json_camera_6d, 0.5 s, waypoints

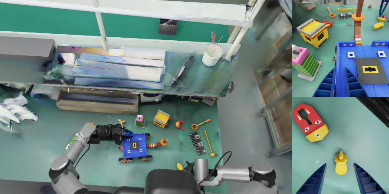R 235 450 1233, -9 34 94, -84 47 -25, 53. L -91 237 1257, 85 16 51, 10 89 -45, 17. Camera 1356, 2 -45 -89
{"right": {"position": [0.235, 0.450, 1.233], "rotation": [0.531, 0.812, -0.242, -0.843, 0.475, -0.255], "gripper": 0.053}, "left": {"position": [-0.091, 0.237, 1.257], "rotation": [0.519, -0.432, -0.738, 0.103, 0.888, -0.448], "gripper": 0.017}}

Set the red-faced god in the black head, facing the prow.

{"right": {"position": [0.229, 0.465, 1.270], "rotation": [0.529, 0.813, -0.244, -0.844, 0.472, -0.257], "gripper": 0.054}, "left": {"position": [-0.091, 0.237, 1.257], "rotation": [0.518, -0.431, -0.738, 0.104, 0.889, -0.447], "gripper": 0.018}}
